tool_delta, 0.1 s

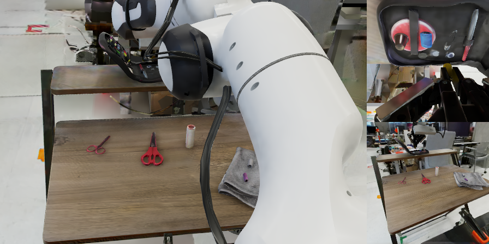R -54 520 1162, -11 86 51, -98 -2 -18, 11. Camera 704, 3 54 84, 100 -5 0

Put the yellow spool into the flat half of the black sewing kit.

R511501525501499497489
